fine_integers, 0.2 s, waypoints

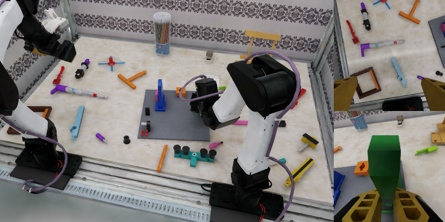R 342 -126 61, 85 22 -48, 16 -97 -17, 12. L 232 332 249, 42 -7 -91, -17 -98 0, 92. Camera -433 -181 755, 69 17 -70, 23 -97 -1
34205,-12622,6078,-25161,-765,-14636,1181,23190,33243,24874,30183,-2630,6673,9234

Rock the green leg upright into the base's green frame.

33774,-12993,6061,-24391,85,-14047,0,23191,33235,24882,30182,-2640,6674,9298
